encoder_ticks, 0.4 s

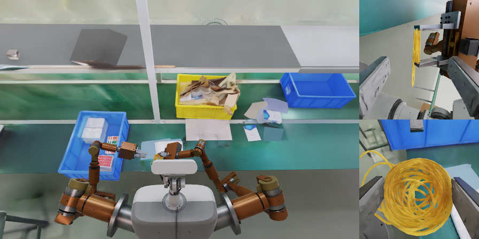R joints 150 -101 -105 -105 38 92 -24, 313 95 221, 14 78 -61, 98 -18 0, 49. L joints 45 91 -98 -118 -76 100 -47, 325 179 243, -9 -94 -33, -4 -33 94, 47. Camera -162 -3 1380, 55 -3 -84, -2 -100 2
3752,901,855,854,2481,3097,1778,49,2564,3088,934,707,1187,3181,1514,47

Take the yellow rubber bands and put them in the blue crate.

3789,882,830,881,2469,3087,1808,7,2567,3083,940,706,1183,3175,1511,46
